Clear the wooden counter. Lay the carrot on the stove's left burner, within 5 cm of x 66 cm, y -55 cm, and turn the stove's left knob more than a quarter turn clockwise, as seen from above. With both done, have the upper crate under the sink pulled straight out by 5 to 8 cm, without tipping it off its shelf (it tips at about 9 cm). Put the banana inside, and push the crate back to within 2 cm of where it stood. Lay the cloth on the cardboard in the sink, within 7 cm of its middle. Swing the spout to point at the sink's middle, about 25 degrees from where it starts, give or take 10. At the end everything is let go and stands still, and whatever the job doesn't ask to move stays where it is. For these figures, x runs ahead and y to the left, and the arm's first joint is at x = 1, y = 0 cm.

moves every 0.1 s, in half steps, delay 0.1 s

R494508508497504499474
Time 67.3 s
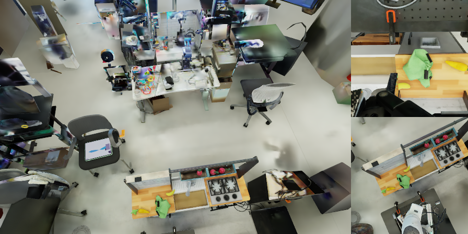C560 R475834209507599508401507490085e483768084

R490518516495510497474
R475544540487524494476
R460568564482536491486
R441600591475550487495
R429620613470560485500
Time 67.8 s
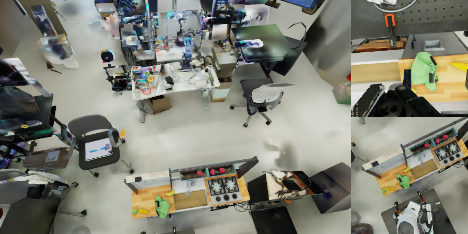C560 R472840212510599504401510500059e481763092

R419634625470566485500
R411644634472570486500
R406652631479572486500
R405654629484572482500
R407654623493572479500
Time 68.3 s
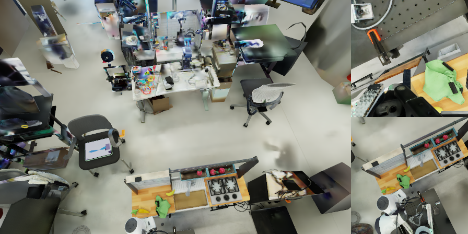C560 R459864229518597485410523537059e473749133

R407654616498572475500
R407654608506572473500
R405654602510570472500
R403658597517570469500
R404660592522570465500
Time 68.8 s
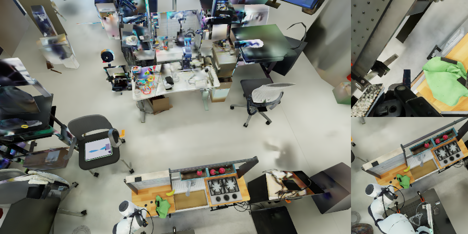C560 R443892245525594477438534571059e469758174

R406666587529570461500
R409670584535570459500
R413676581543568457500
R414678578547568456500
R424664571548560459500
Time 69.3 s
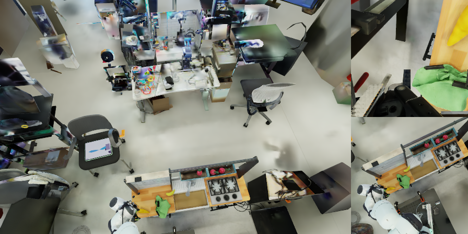C560 R427921255538591481483527595059e455780197

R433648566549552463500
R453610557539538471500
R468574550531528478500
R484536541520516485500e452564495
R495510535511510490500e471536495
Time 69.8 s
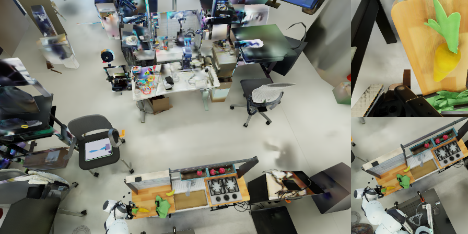C560 R416946261550586490512505599059e437803202

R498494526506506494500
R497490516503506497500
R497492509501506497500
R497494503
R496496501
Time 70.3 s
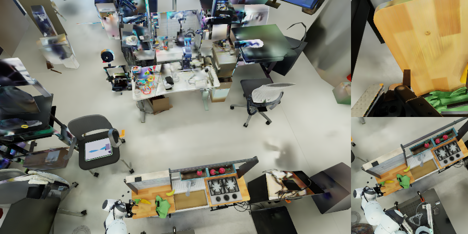C560 R416947265552585492514500599059e434806202

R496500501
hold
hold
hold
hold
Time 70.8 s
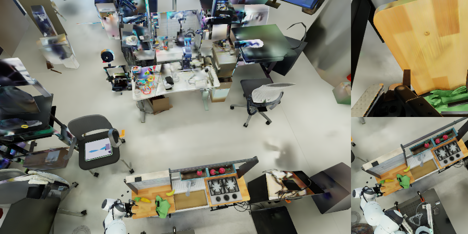C560 R416946265552585491516500599059e433807201

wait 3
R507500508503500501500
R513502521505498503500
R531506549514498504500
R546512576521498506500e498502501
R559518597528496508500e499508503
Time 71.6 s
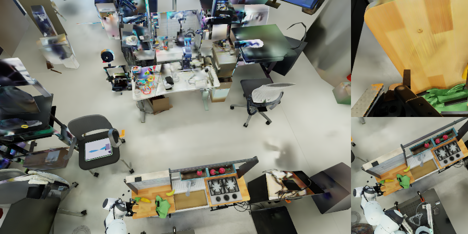C560 R418947268552585493517497599059e434808202

R567522602530496507500
R554534581525496507500
R541542562519496506500
R521554539514496504500e484546501
R507564529509496503500e477558499
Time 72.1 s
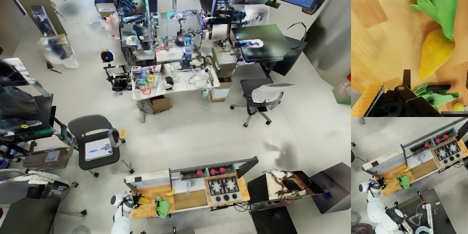C560 R429950284550586506517483597059e434811203

R496562520507496502500
R490558516503494503500
R490542514503494501500
R494526514501494504500e491528499
R497512516
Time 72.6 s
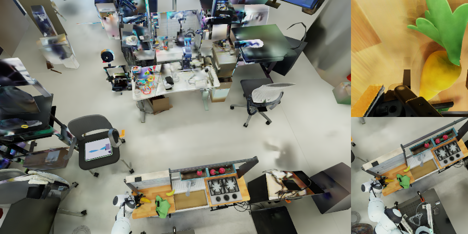C560 R430959286550586508517481597059e431819203

R497506511501494504500
R497504509501494502500
R498506507499494503500
R499506504
R501506504
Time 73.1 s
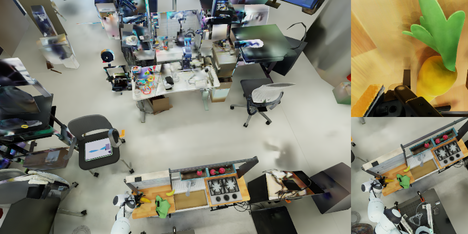C560 R429960287549587510516480597059e430821203

hold
hold
hold
hold
hold
R499498498500500500460
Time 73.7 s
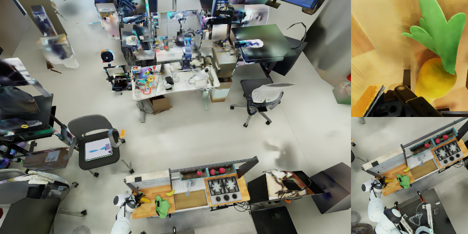C560 R430961288549587510515480597059e430821203

R499498498500500500460
R501498497500500500460
R501500497500500500460
R501498497500500500461e484502488
R501498497500500500470e481504487
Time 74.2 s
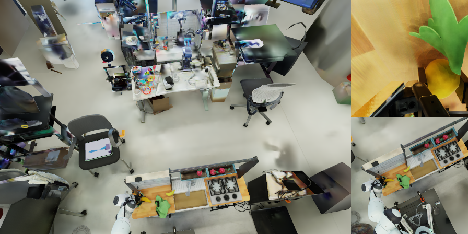C560 R430961288549587510515481597030e430821203

R501498497502500499471
R499500496501500497471
R501488491499500498471
R505476488
R509442482e481442475
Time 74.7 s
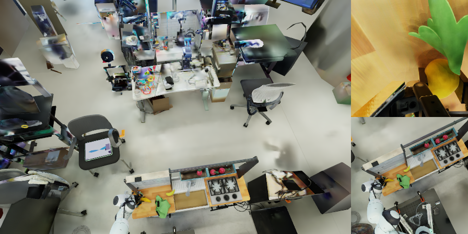C560 R429960288549587510515480597029e428821201

R512410473e483410466
R507376443495494497490
R503354411490488495490
R525350376472482498490
R555350352459478503490
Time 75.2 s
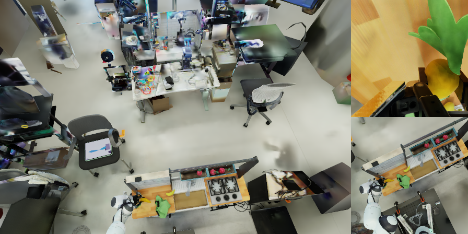C560 R429947284550586511511481598029e426810196

R606372348443478512490
R644390355433478522490
R668418370433480532490
R678438388436482542490
R678456407445484549490
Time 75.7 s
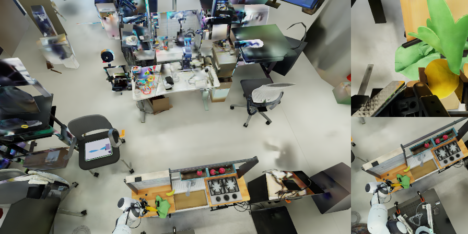C560 R450930264544589489497514599029e439785192

R674466421453486551490
R668474439467486553490
R664480453477486552490
R660482469489484550490
R661484484499484549490
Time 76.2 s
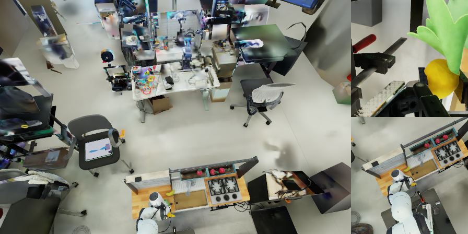C560 R488927254519593468481536591029e467776197

R662486500508484544490
R663486510515484539490
R663486529522484531490
R662488546527484525490
R660492566531484517490
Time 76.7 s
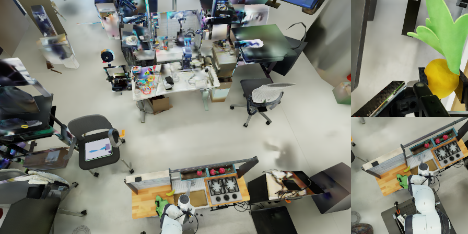C560 R523926253499597474465524591029e489776197

R660498579533482512490
R657510596535482503490
R657518609537482497490
R651526623534482489490
R648530633534482483490
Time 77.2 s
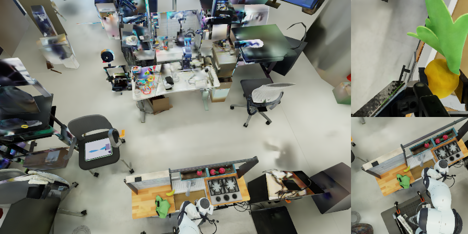C560 R555925265499600496454503589029e505781197

R644536645532482477490
R642540652533482472490
R639548657529482465490
R640556659528482462490e532670555
R630570654524482457490
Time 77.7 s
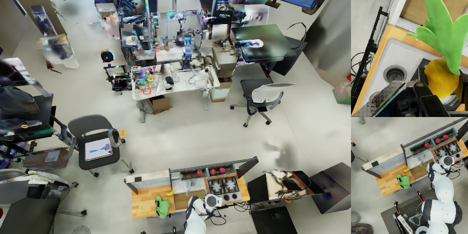C560 R580929288515597516445495583029e514798203

R621580648519484454490
R589588618514486464490
R560592594510490474490
R539582567507496483490
R532570546505500490490
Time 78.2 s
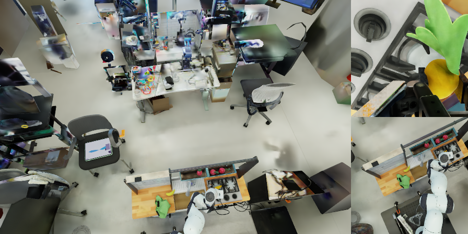C560 R596944306532591527437500578029e516826209

R526550536504500492490
R522538529
R519520521
R519508515
R520498508
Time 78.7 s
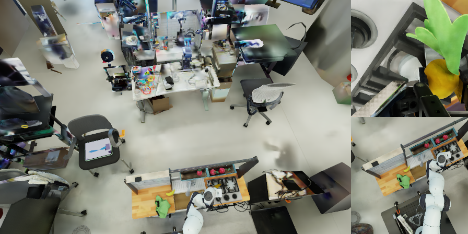C560 R597953310535589529435500576029e516842208

R516496505
R516496503500506500521
R513496502500506500521
R513496500500504500521
R509498501500504500514
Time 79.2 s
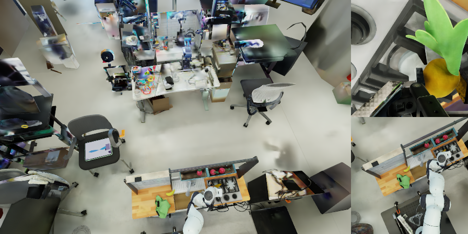C560 R599953311536589529436500577039e517845207

R504500501500502500506
hold
hold
hold
hold
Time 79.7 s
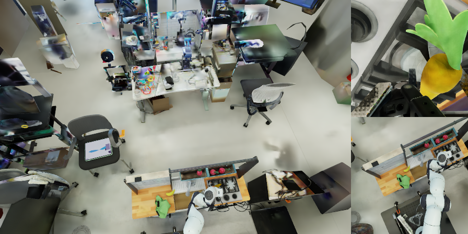C560 R600953311536589529437500578049e518846207

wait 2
R495486497
R494474496
R488444483499502504508
R483418468496504508508
R490430423487514525507
R493450382480522542500
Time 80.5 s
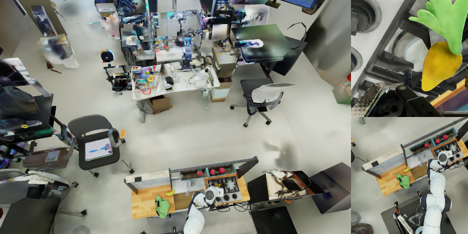C560 R601948310536589528439500579057e519841207

R496486358474528557500
R499510353475528561500
R491536396484518547500
R485558440492510534500
R474566485499502521500
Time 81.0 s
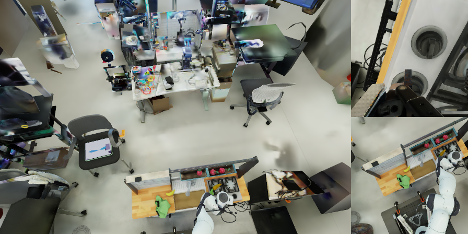C560 R607947287515599509455499589057e526830203

R473568513502498514500
R476560524505496509500
R485550526506496506500
R490530522508498506500
R494514519508498506500
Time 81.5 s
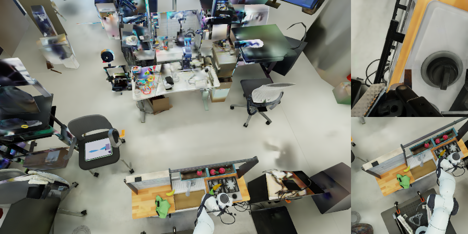C560 R605958285510599506455499589057e528839202

R493504517506498506500
R492498515506498506500
R490498514506498506500
R489500512506498506500
R490502509504498505500
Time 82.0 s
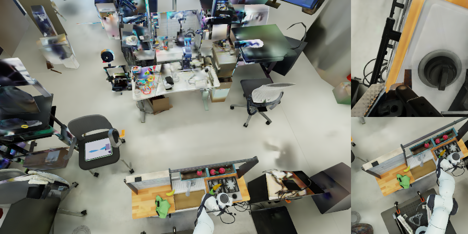C560 R605959286510599507455498590057e528842201

R493502504
R497502503
hold
hold
hold
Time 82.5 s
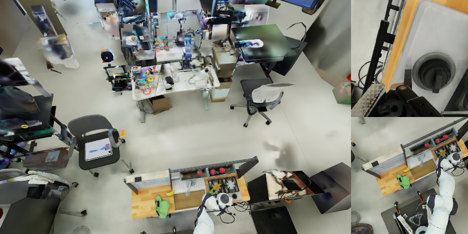C560 R604959287507599509455495589057e528843201

hold
hold
R499500498500500500460
R499500498500500500460
R499500498500500500460
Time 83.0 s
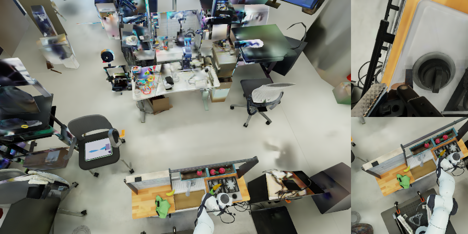C560 R604959287507599509455495589051e528843201

R499500498500500500460
R496500501500500500463
R495500504500500500465
R495500504500500500465
R495500504500500500465
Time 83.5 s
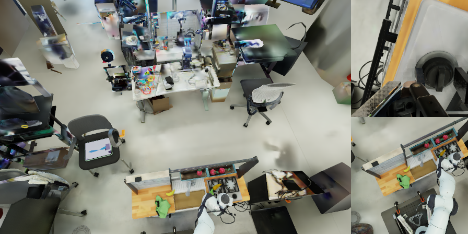C560 R604959287507599509455495589035e528843201

R494500502503518501490
R494502502503536503490
R494502502506560504490
R494502502506576506490
R494502502506590506490
R494502502506598506490
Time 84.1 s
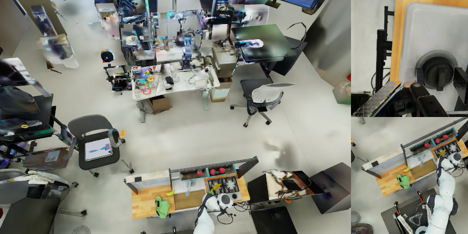C560 R604959286506599509480492598034e528843201

R493502504507606508490
R493502504507612508490
R493504504507616508490
R495504504507618508490
R496504506507620508490
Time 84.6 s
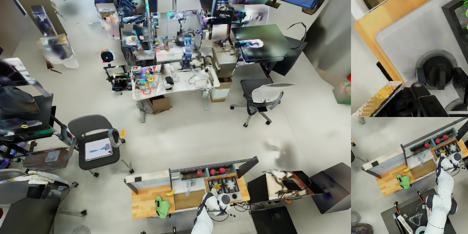C560 R604959286506599509544489589033e526842202

R496504506509620508490
R496504506508616506490
R496504506508612506490
R497504505506606506490
R497504505506600506490
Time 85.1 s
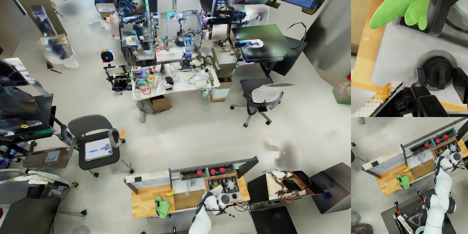C560 R603958286506599509592491539032e524842204

R497504505506588506490
R497506503506578504490
R497506503503554503490
R497506503503534501490
R499506503502520499490
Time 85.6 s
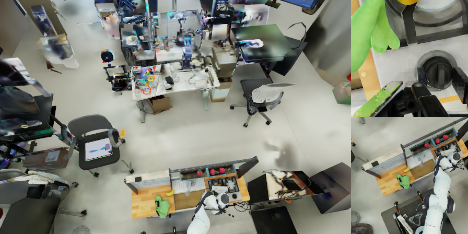C560 R603958286506599509600494494032e523843204

R499506503502514499490
R499506503502510499522e503500497
R499506503501510497522e505500496
R499506503499508498522
R502504499499508498517
